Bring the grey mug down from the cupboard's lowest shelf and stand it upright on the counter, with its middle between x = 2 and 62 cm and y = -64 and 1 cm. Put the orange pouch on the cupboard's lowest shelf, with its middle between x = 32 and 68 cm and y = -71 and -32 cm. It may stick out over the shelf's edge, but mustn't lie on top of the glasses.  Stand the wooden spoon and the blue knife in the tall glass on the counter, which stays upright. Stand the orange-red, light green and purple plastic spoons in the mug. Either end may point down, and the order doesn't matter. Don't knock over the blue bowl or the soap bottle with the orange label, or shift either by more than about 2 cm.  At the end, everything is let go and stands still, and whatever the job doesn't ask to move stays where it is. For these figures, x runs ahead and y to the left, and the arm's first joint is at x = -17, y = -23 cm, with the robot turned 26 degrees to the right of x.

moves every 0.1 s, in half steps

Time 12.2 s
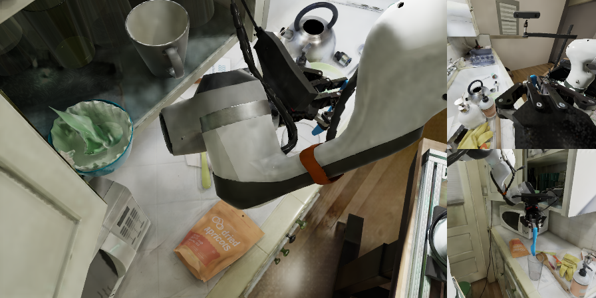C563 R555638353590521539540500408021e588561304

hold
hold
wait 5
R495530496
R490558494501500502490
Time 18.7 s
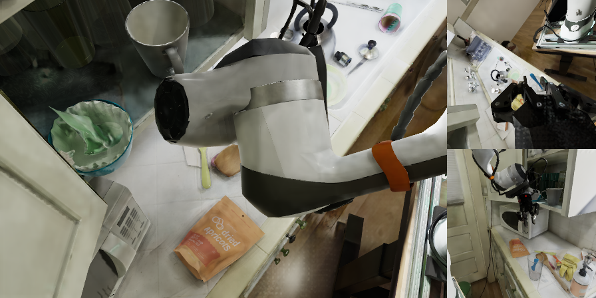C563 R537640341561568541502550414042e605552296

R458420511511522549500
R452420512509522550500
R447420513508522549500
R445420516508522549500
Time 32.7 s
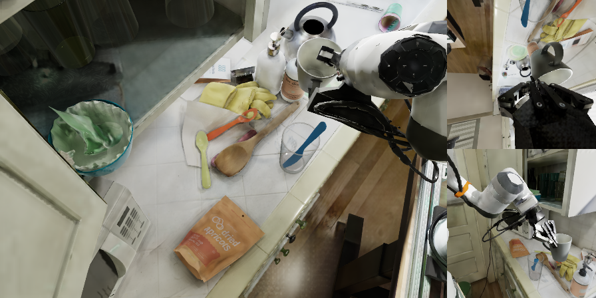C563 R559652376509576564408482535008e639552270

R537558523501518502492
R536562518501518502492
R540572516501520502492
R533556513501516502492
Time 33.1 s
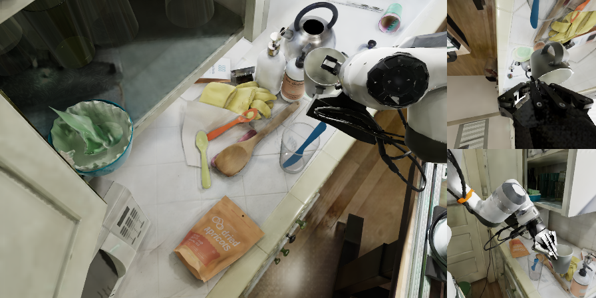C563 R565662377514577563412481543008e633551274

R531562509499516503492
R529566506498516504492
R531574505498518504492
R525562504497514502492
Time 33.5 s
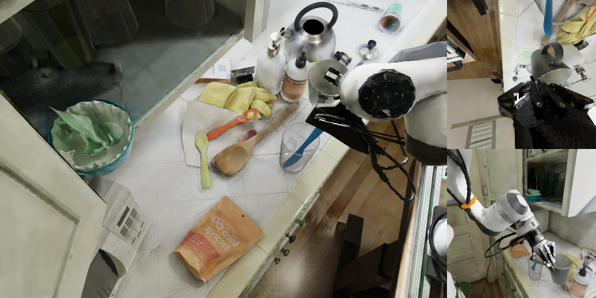C563 R569673377518577561415481550008e628550279

R519558505495512503492
R511550507495510503492
R508542509495510503492
R506536510495508503492
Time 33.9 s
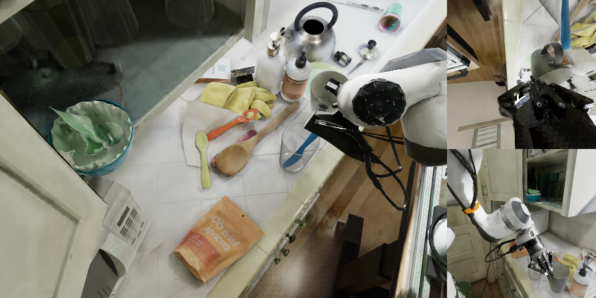C563 R572682376520580557418482554008e623549285

R501528513497506502492
R499520514497506502492
R499516514499506503492
R499514514
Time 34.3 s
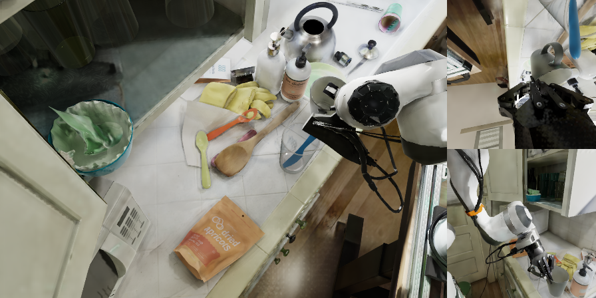C563 R572686375521581555419483557008e621549290

R499514514499504503492
R501514513
R499508514
R499502514
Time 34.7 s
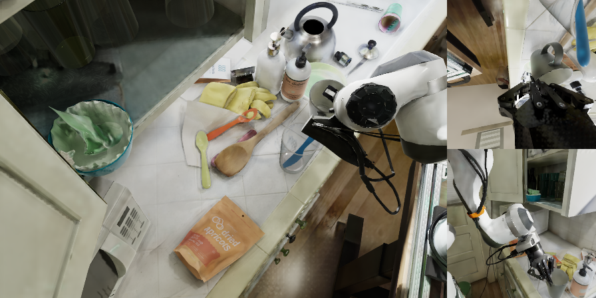C563 R572689375521582554420483557008e619549293

R499496514
R499492514
R499490514
R499490514
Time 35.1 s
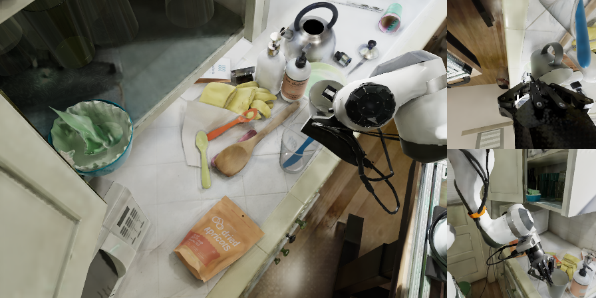C563 R572689376521582554420483558008e619549293

R499492514
R501494509
R500496504
hold
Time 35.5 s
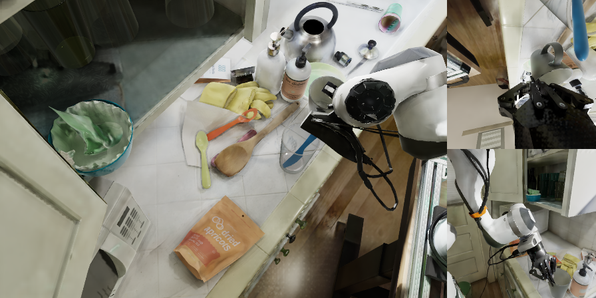C563 R572688377521581554421482558008e619549294

hold
hold
R502514499
R502524499
R502534499
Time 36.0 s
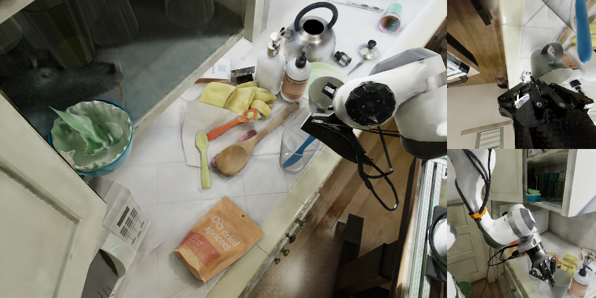C563 R572689377521581555420482557008e618549294

R501532497
R499530498
R496526500
R496526500
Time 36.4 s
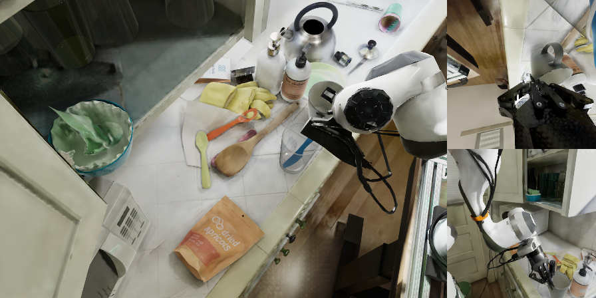C563 R573693377521581555420482557008e617550298

R496526500
R498526501
R498524501
R498518501
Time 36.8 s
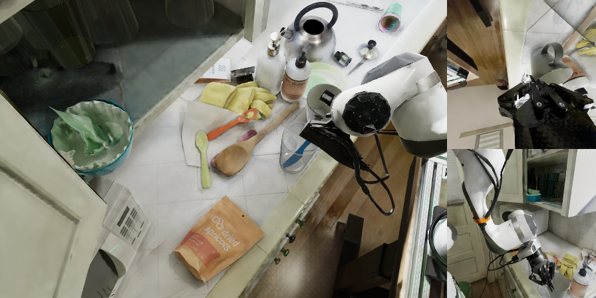C563 R572696377520581554420482557008e616550302

R499512503
R499508503
R501506502
R501504502
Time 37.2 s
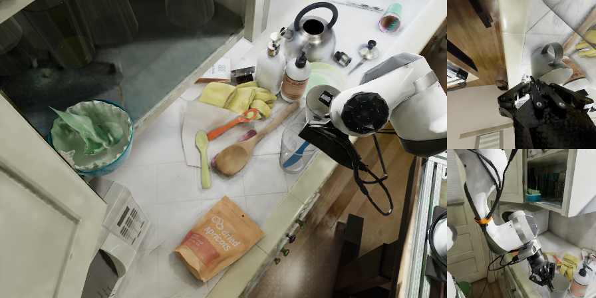C563 R572696377520582554420482557008e615550303

R503504501
R503504501
hold
hold
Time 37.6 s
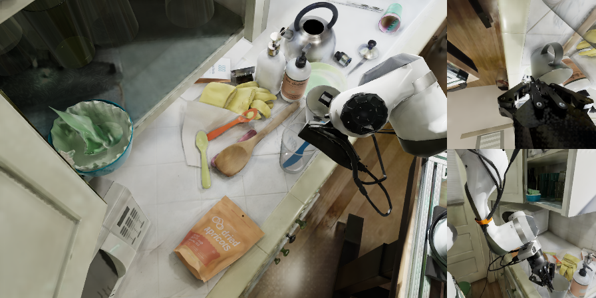C563 R572697377521582554420482558008e615551304

hold
hold
hold
hold
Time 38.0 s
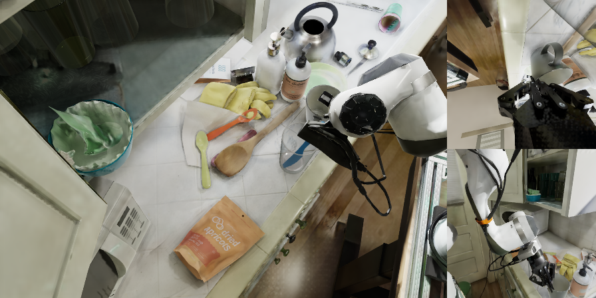C563 R572697377521581554420482558008e615551304

R502500499499500498532
R502500499499500498532
R500500500497500499531
R500502496497500499523
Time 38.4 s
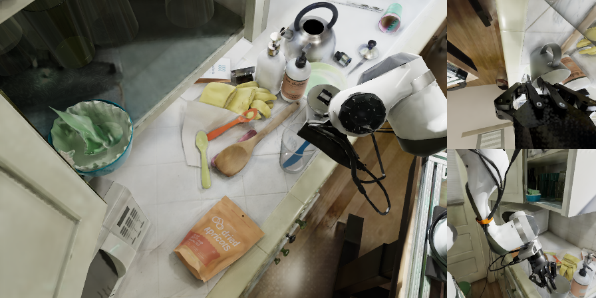C563 R572696378521581555421482558029e615551304

R501504495497500499514
R503504494497500499506
R501504495
R501504495
R501504495
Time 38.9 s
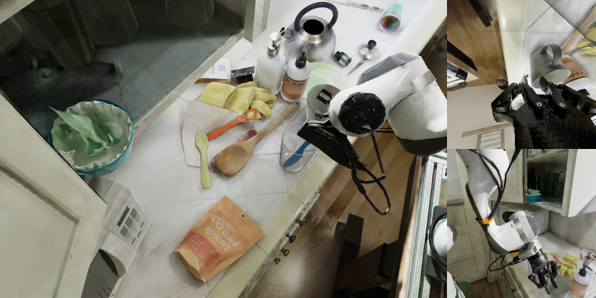C563 R572697378521581554421482558040e615551304

R501502495
R501502495
hold
hold
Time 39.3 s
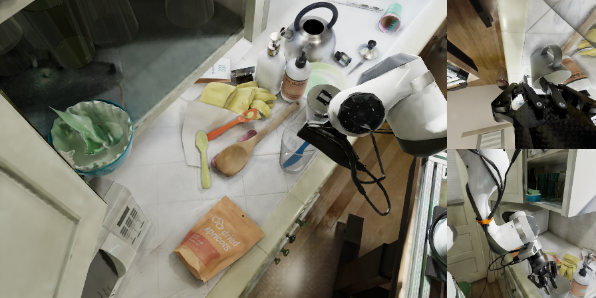C563 R572697377522581554421483558040e615551303

R488460484
R475420470498496501500
R444384468500488500500
R423360471503480501500
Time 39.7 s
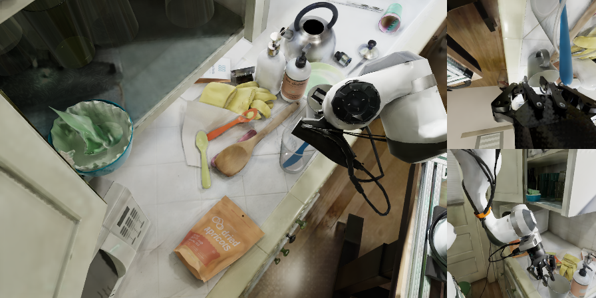C563 R566690373521584550420486558040e617550297

R418376479506478499500
R420404487505478497500
R421430493502480496500
R440458501501486497500
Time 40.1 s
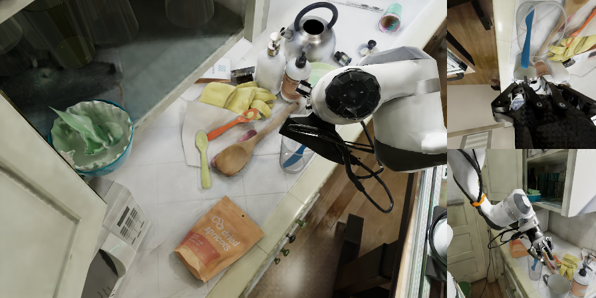C563 R553676370514584553414485548040e622549286

R433474498500488496500
R426486493499486494500
R410494486496484493500
R423498488497488495500
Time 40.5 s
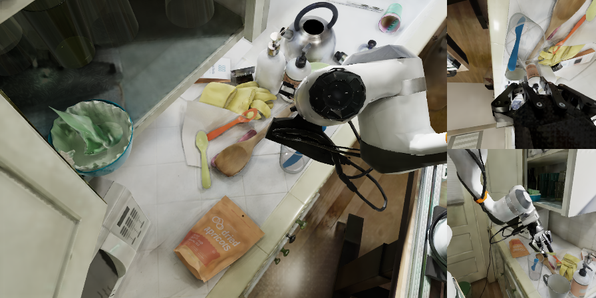C563 R543673367511584553410486541040e620549288

R421506484495490496500
R418512479497488495500
R409516475496486493500
R423514480497490495500
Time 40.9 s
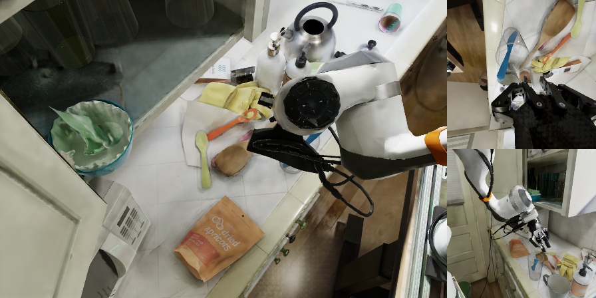C563 R532675363509585552407489535040e615550293

R423518480497488495500
R421522480497488495500
R413524475500486496500
R426520481501488495500
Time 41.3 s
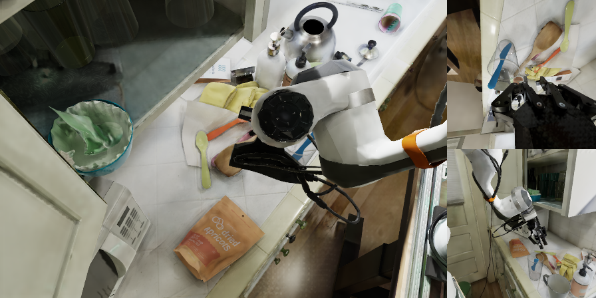C563 R522678357507587549405492529040e610551299

R425524479502488496500
R421528477501490497500
R414532472502488499500
R427526478502492499500
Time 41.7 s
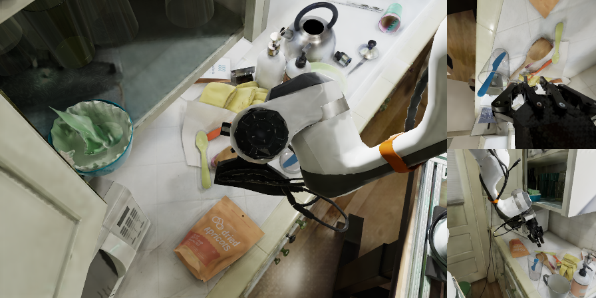C563 R513682351505588547402495521040e603554305

R426530477503492501500
R423534476503492501500
R415538471503490501500
R427532478503492501500
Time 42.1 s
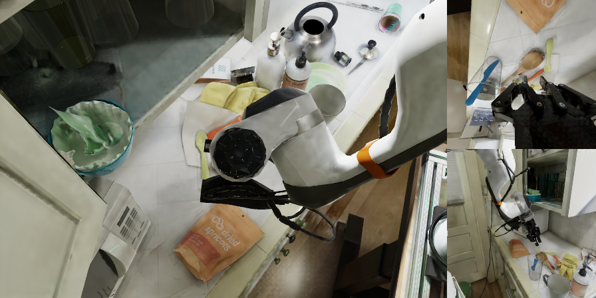C563 R504688345503589546401496514040e596558310

R427536478500492500500
R425542479500490500500
R422544479500488500500
R430540483503488501500
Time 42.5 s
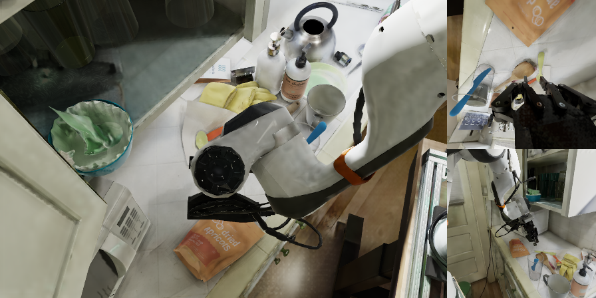C563 R496694339501590544400498507040e589563315

R442542492502486499500
R454540504502486499500
R460536512502486499500
R465532516503486501500
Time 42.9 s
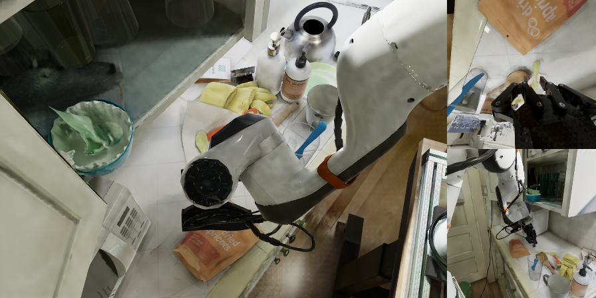C563 R492701336501591542400500501040e584567318

R465526516503488501500
R467520515502488503500
R468516512502490503500
R468514512503490505500
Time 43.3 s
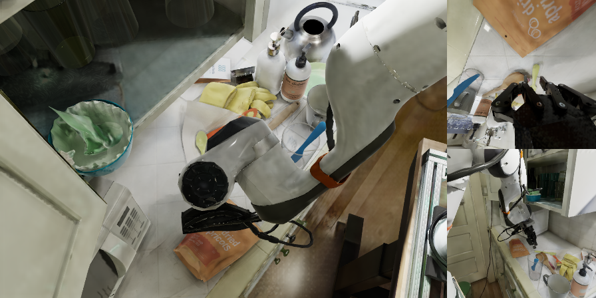C563 R490704336500591541400502496040e581570320

R469514511503490505500
R469514511501490506500
R472508512501492506500
R476504514503494505500
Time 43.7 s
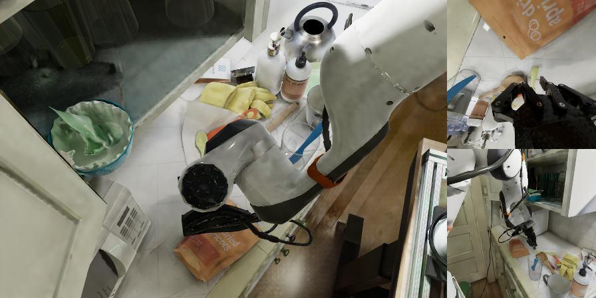C563 R489707336499591541400502493040e580571321

R476498514503496505500
R478496513503496505500
R478496513503498505500
R479496515503498505500
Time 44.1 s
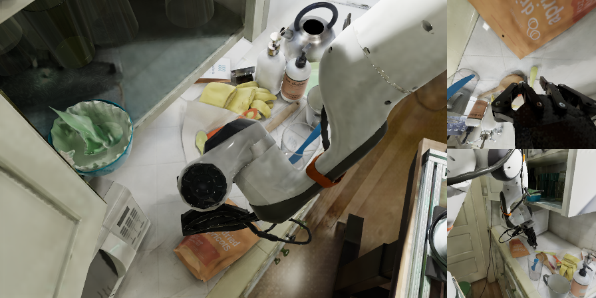C563 R488707337499591541400502493040e580572321

R482498513503498505500
R488500507
R495500503
hold
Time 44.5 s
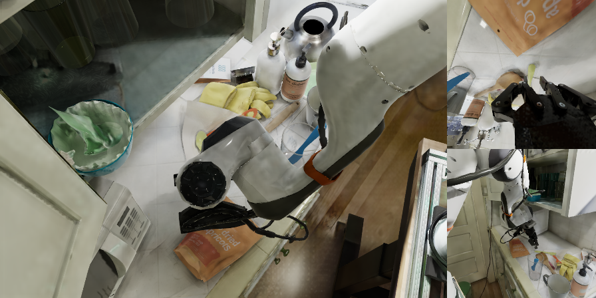C563 R486707338497591542400501491040e579572321

hold
hold
hold
R499514503
R499528505
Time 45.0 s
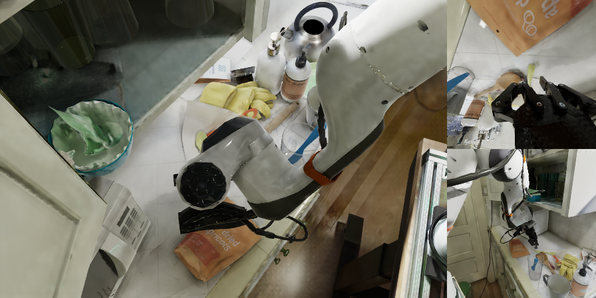C563 R486707338497591542400500491040e579573321

R497536506500498500500
R496532505
R496528505
R496524505
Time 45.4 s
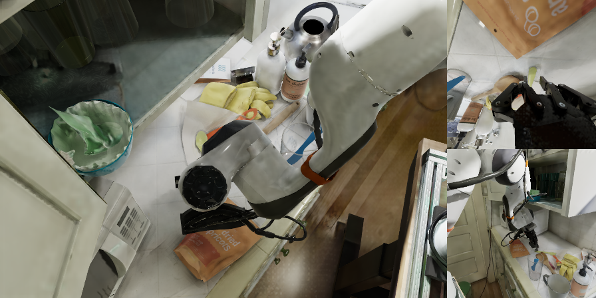C563 R486712339496591542400500490040e577575323

R496520505
R496520505
R497514502
R497514502
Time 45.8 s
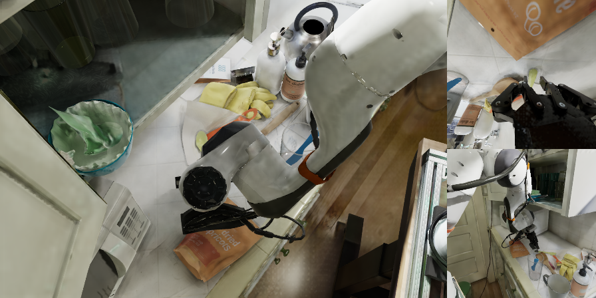C563 R486714340496591542400501490040e576577323

R497514502
R497512502
R497512502
R497508502
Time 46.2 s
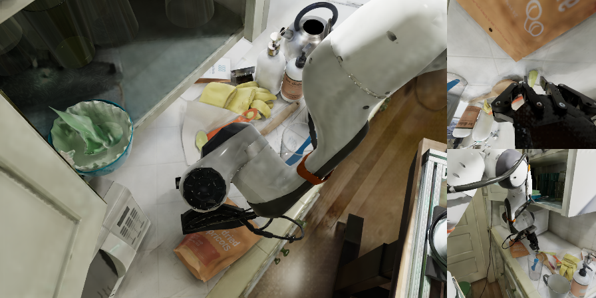C563 R486716340496591542400501490040e575578324

R497504502
hold
hold
R500502500500502500460
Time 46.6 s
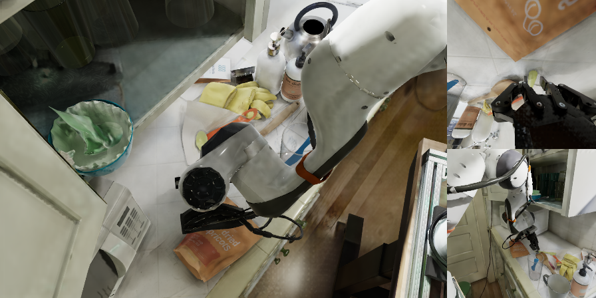C563 R486716340496591542400500490038e575578324

R500502500500502500460
R500502500500500500463
R500500500500500500472
R500500500500500500479
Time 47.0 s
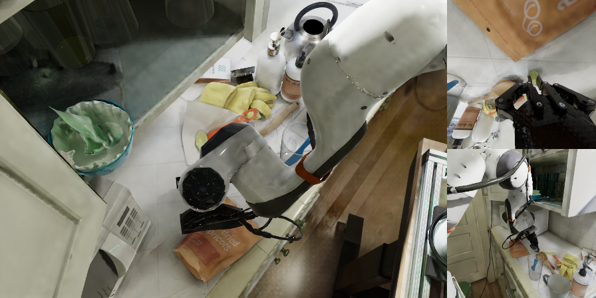C563 R486716340496591542400500491021e575578324

R500500500500500500479
R500500500500500500479
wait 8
R505464501497500499490
R509428504496502500490
R527386510486504499490
R549354515477506500490
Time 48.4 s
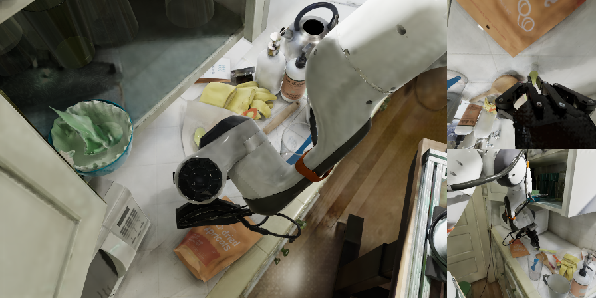C563 R484709341496592539400499494021e578575323

R583344526465506500490
R582384521474504499490
R601396526471504498490
R621412519467506499490
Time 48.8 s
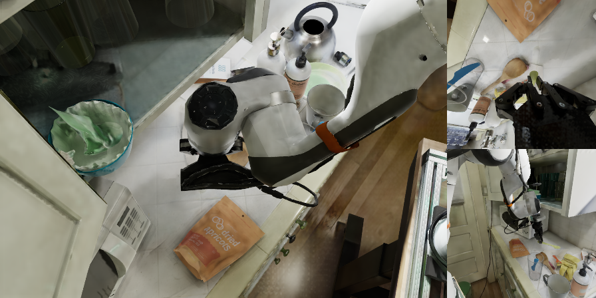C563 R491691346496597524400496500021e593563320

R635410520460508498490
R636416526463508501490
R630426528470506501490
R625440519475506501490
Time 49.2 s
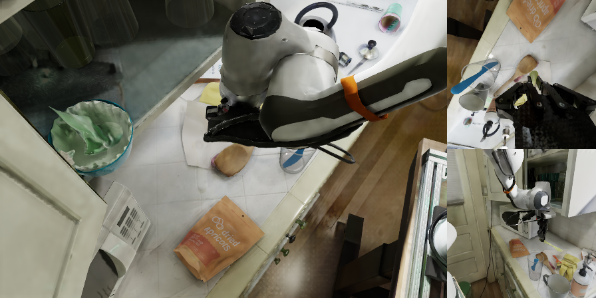C563 R506679352494600504400494508021e605555312

R600460504483502499490
R598464500482502497490
R599464499477504497490
R608458506473506497490
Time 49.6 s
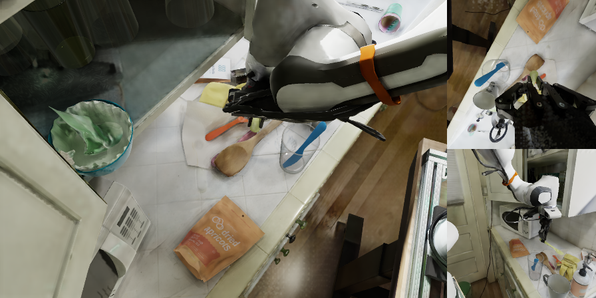C563 R516673355493600494401494512021e610552303

R590466507478504499490
R590464507477504500490
R590464503473506502490
R597460503469508502490
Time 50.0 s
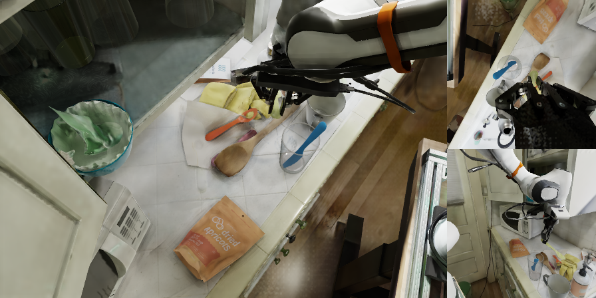C563 R527668359492598484402495518021e614550299

R580466502474504504490
R580464502473506505490
R578462498469506507490
R581458499466508509490
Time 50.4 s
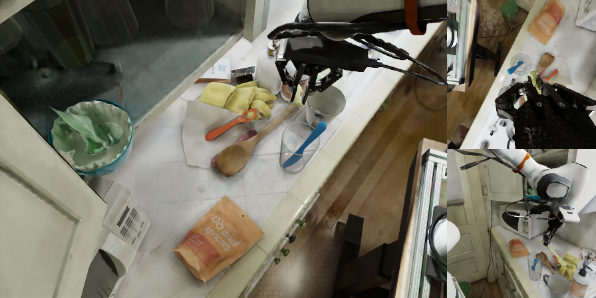C563 R539663363489596473403496524021e616550297

R576456504462510511490
R566460501465510511490
R552466497467508510490
R537472492469506511490
